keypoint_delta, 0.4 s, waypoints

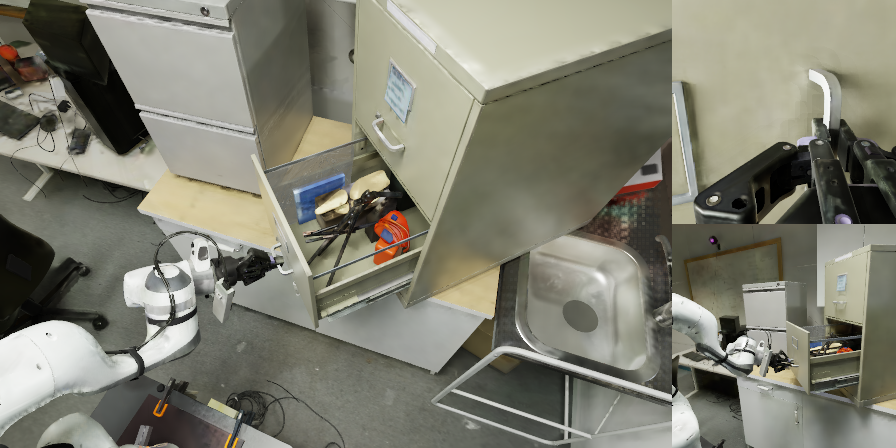R -157 880 471, 86 35 38, -32 94 -14, 12. Camera 1099, -1 83 56, 100 1 0

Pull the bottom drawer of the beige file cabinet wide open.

R401500458494511502502489506
